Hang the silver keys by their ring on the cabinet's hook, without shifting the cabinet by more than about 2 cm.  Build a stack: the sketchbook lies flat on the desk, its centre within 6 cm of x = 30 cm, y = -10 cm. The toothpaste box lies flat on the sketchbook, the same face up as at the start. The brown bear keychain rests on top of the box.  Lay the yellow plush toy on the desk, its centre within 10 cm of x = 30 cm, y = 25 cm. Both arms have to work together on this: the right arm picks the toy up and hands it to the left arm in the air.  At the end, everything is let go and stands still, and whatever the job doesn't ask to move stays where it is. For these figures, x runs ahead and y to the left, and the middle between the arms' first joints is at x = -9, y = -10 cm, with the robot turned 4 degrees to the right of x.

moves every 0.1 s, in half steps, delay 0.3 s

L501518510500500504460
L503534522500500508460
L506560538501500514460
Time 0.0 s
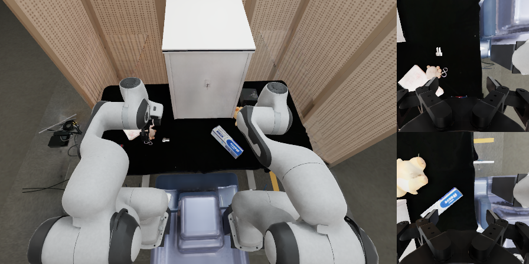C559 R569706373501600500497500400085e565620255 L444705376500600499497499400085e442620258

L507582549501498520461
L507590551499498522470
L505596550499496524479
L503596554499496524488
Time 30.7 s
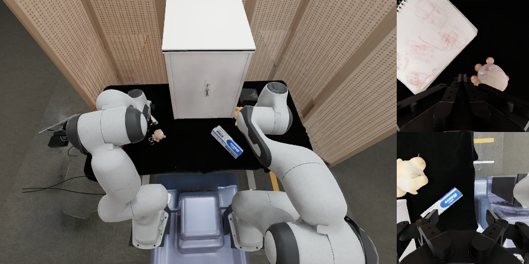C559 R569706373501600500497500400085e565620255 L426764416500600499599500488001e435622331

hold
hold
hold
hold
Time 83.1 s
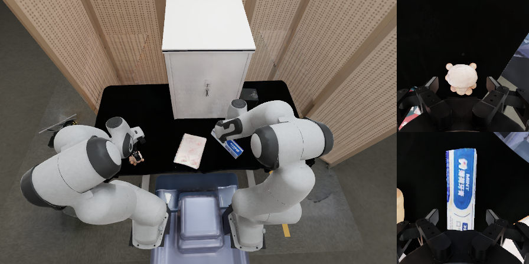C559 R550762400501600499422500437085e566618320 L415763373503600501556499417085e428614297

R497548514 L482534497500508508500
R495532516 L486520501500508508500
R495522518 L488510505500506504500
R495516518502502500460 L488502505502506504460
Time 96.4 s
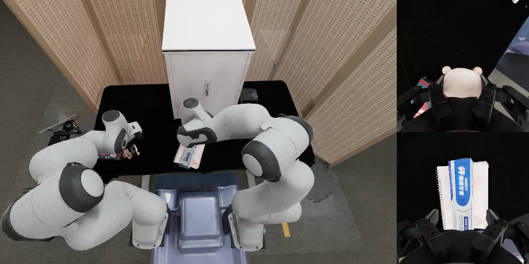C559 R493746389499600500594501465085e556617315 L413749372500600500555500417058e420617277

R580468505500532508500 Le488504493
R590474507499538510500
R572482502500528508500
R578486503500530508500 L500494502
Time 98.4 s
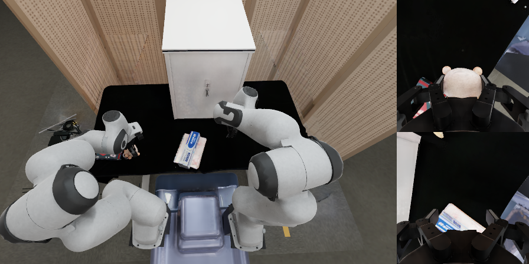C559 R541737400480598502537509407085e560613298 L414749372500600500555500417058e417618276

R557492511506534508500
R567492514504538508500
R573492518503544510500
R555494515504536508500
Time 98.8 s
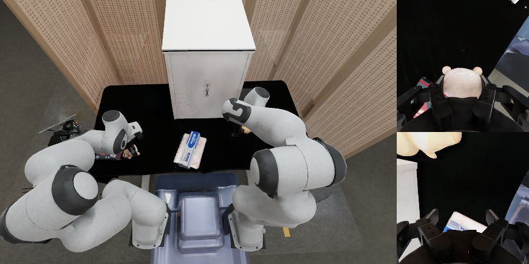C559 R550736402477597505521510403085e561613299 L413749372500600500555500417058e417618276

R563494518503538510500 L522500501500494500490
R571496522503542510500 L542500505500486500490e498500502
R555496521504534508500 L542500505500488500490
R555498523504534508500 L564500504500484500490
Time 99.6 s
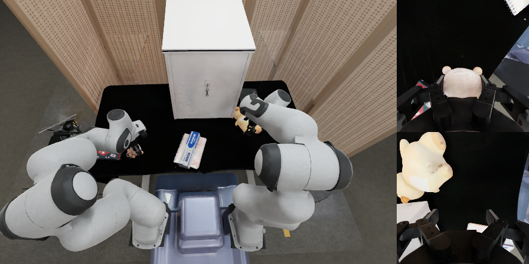C559 R569735405473596512486509401085e565613299 L418749374500600500561500420058e416618277

R564496536503538512500 L608506500500468496490
R546496531504528508500 L578508501500476496490
R546496531504528508500 L578512503500476498490
R550496533504530508500 L582512505500472498490
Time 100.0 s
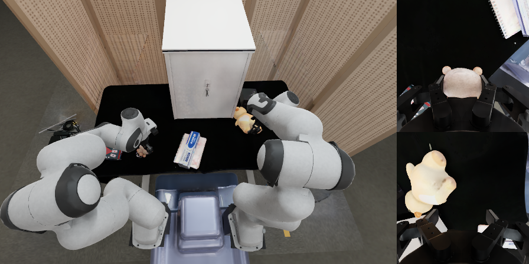C559 R579735407472595517467507406085e567613301 L433747375499600500572501431058e417617279

R558494536505534510500 L596512508502468498490
R548496531506528508500 L576514507502478498490
R550496531504528508500 L578514509502476498490
R554496531504530508500 L579514511500474498490
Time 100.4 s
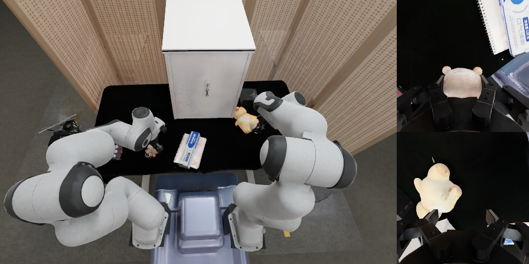C559 R586735409471594520454505411085e569613303 L445747375499600500580501441058e419616282

R560496536504534508500 L591512515500470498490
R548496531506528506500 L571512516502478500490
R550510531504528508500 L577514519502476500490
R550524533504530508500 L581516517502472500490
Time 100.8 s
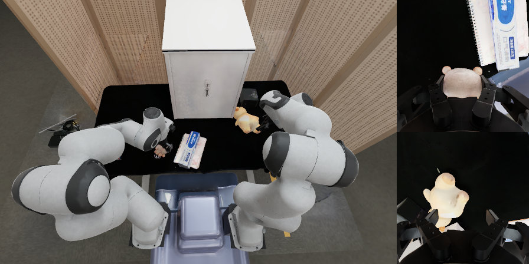C559 R594735410471593523443503418085e571614305 L456747375500600500587500451058e422615286

R558534536504532508500 L593514518500468500490
R546530531504526506500 L573516514500476500490
R532542528504518504500 L571516516500478500490
R518548527506512502500 L563518516500480498490
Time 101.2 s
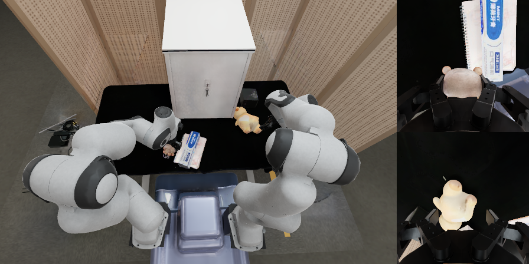C559 R601737412472592527432500426085e574615308 L468746376499600500593501462058e427614290

R513550525506508502500 L561516516500480498490
R509548525506504500500 L557516513502482498490
R507540524506502500500 L549518513502484498490
R504528526508502498500 L539518510502488498490
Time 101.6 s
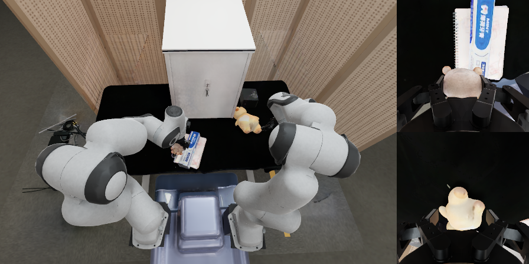C559 R605744413472592528426498433085e577616313 L477746377499600500596501472058e432613295

R502520526508502498500 L533518510500490498490
R503516524508500498500 L532518508500490498490
R503516522508500498500 L532516508500490498490
R503516522508500498500 L532516508500492498490
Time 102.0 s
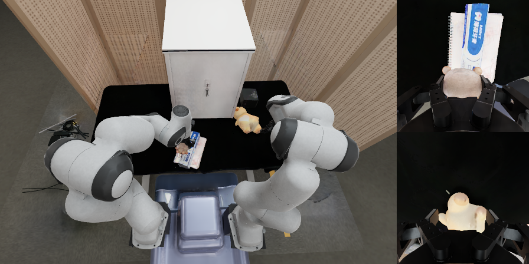C559 R605750414472592528425497434085e580618318 L483746378498600500598502478058e435613297

R503518522508500498500 L532516506500492498490
R503514522508500498500 L528516506500492498490
R503510522508500498500 L522518503500494498490
R505504520506500498500 L516518503
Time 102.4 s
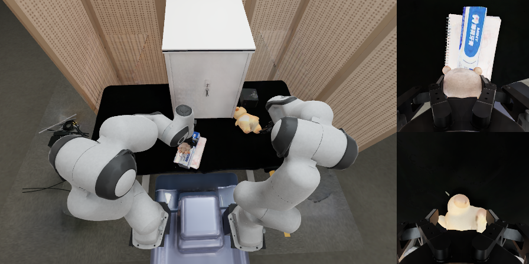C559 R605753414471592528425497434085e581619320 L486746379498600500598502482058e437613299

R505500520506502496500 L514518503
R505498520508502496500 L512516503
R505496520508502496500 L512516503
R501498516 L510514505
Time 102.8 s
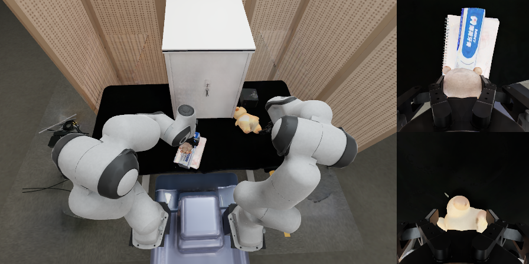C559 R605755414471591528425497434085e582620321 L488746379498600501599502484058e438613299

R501500510 L506512504
R502500504 L500506506
L496502504
L494498504
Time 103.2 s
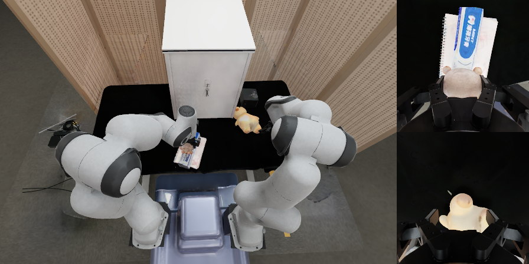C559 R605754416472591531425500434085e582620322 L490748379499600500599501486058e440613301

L496496502
L498496500
L500496498
L500496498
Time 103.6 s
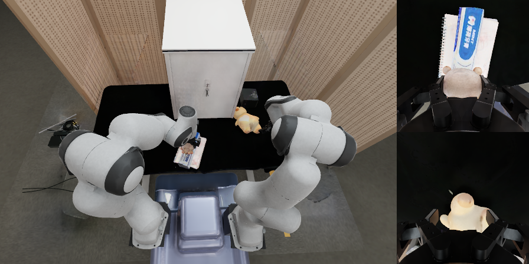C559 R606754417473591532425500434085e582620322 L490749379499600500599501486058e441613302

L500496498
L498496498
L498496498
L498498498
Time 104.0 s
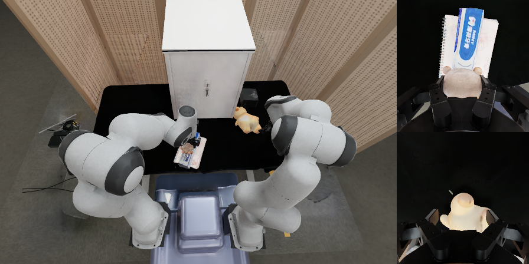C559 R606754417473591532425500434085e582620322 L489749380499600501599501486058e441613301

hold
L498498496
L498500496
L498500496
L498502496
L498502496
L498502496
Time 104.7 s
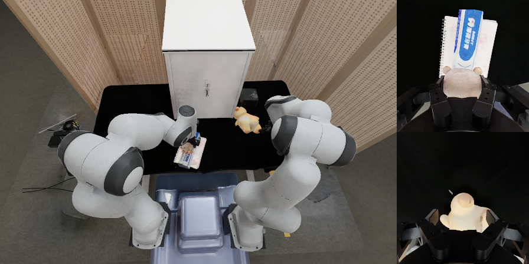C559 R606754417473591532425500434085e582620322 L490748380499600501599501485058e441613301

L498520498
L496538500500502500490
L497556510
L501570520
R492520508498502500500 L504564536500502500490
R485540513498504500500 L509554549
R479566523 L514538561
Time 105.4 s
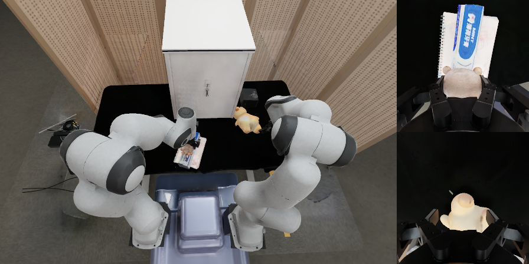C559 R606754417473591532425500434085e582620322 L489752379500600500599500485058e443613303

R474588531498506500500 L520524569
R480576529 L519518559
R484574531 L517516553
R488570533 L515518549
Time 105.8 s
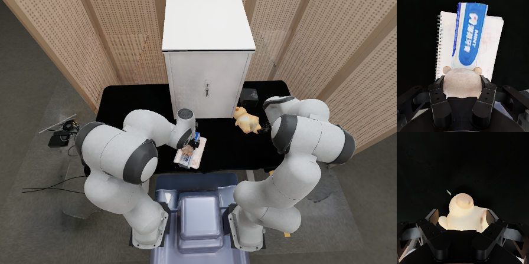C559 R604758418473591532423500436085e583622325 L489758382501600499599499484058e449614309

R490558531 L515518545
R492550530 L513520543
R497536524 L512518535
R499522518 L508516529
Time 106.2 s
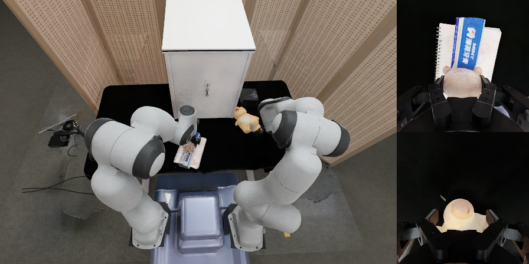C559 R601767420473591532423499437085e586626331 L491759387501600500599499484058e453616312

R501514514502500498460 L507512522502502504527
R501508512502500498460 L507510518502502504527
R501508510502500498460 L507510516502502504527
R501508510500500498460 L507510516502502504526
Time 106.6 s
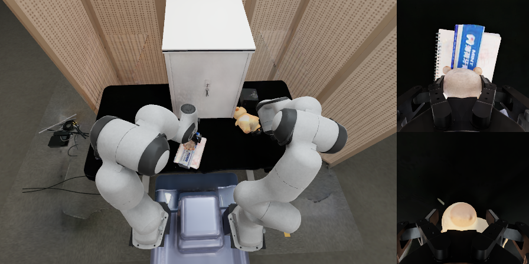C559 R600772422473591532423499437085e588629335 L492760390501600500599499484058e456617315

R500508508500500500460 L505510514502502504518
R498508506500500500460 L503508510502502502510
R498510504500500500460 L502506506
R498508502498500500460
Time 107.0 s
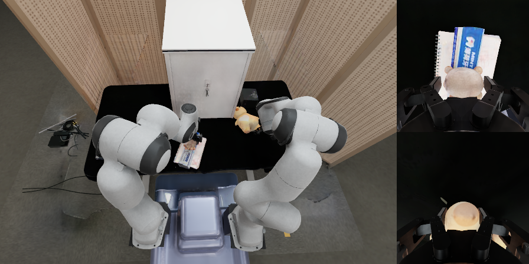C559 R600772423473591533422500437053e588630336 L492760392500600500599500484079e457617316

R498508500498500500460
R498506498
R500504496 L498496498
R500504496 L498496498
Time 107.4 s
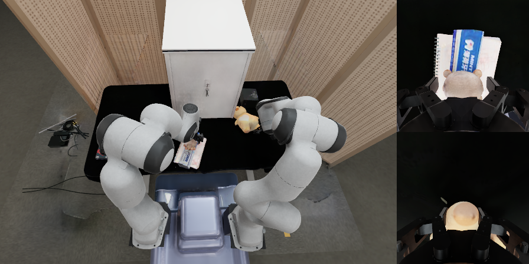C559 R600772424473591533422500437050e588630336 L493761393499600500599501483085e459618317

R500504496 L498496496
R500504496 L500496496
R511484491 L500474496
R521464485 L500452496
R538428464500498500490 L498410496
R553394443 L497374490
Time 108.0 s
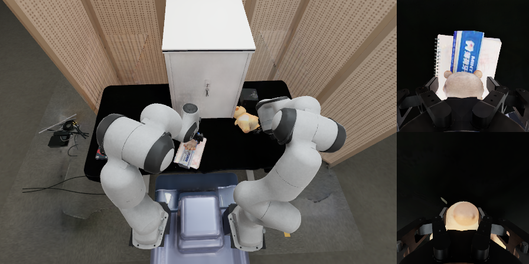C559 R600773424473591533423500437050e588630336 L493761393499600501599501483085e458618317

R554372407500494502490 L479352487492506498500
R533390412500494504490 L479382487492504498500
R523390387500492504490 L463386486488514495500
R507404382500490504490 L453416483486522495500
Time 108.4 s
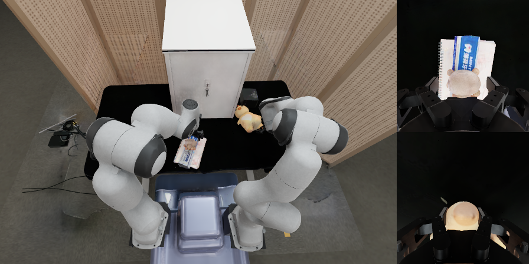C559 R605768423474591533423502436050e588628333 L493751394500600502598501480085e452615312

R499410376500486502490 L445432485484528495500
R496410374502486502490 L443444489484530495500
R492428397502488502490 L457460489488522497500
R468432404502486502490 L459466490486522495500
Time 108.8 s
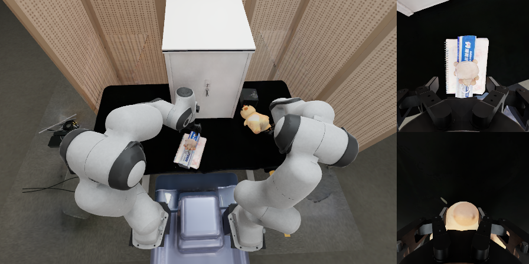C559 R611756413473590534425502434050e584621321 L489736394503600498596497473085e441613303

R445436411504482502490 L457470489486524495500
R425436407504478502490 L451470489484528493500
R439446420502482502490 L460474492486520495500
R426450429504484500490 L461472490486520493500
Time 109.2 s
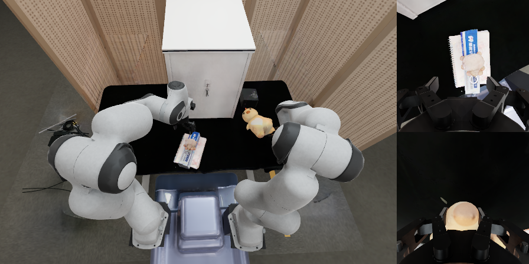C559 R611748402471589534428503431050e578616311 L482730393504600493591493460085e436613300

R414456439504482500490 L461470490484522493500
R397460442504480502490 L457468489483526491500e498500494
R413466451504484502490 L467472490485520491500
R411468455506486502490 L464472492485520491500
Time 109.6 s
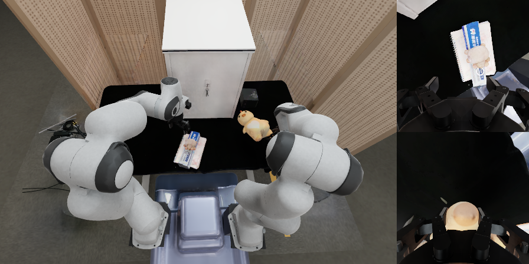C559 R604744396468589533433503426050e572614303 L477728393505599489586490451085e434613300

R406470458506486502490 L463472490485524491500
R394472460508486502490 L459470490483528491500
R414476463506488502490 L468474492486520493500
R414476463506488502490 L466474494484520493500
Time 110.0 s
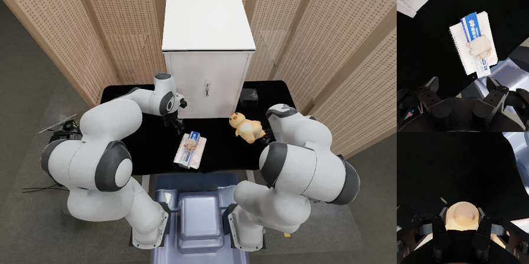C559 R591741393465588531440505420050e566613295 L470726393506598482578484440085e433613299

R414478465506488502490 L462474492485522491500
R404478466508486502490 L456472493483526491500
R422482467506490502490 L464478496484520493500
R422482467506488500490 L462476496484522493500
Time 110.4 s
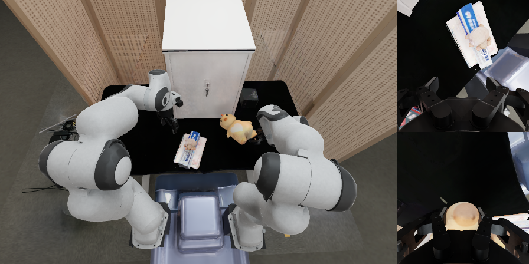C559 R580739392463588531445506417050e562613290 L465723392506597478571480432085e432613299

R422482467506488500490 L462476496484524493500
R412482469508488500490 L456474495482528493500
R430486470506492498490 L464478498484520495500
R430486470506490498490 L460478498484522495500
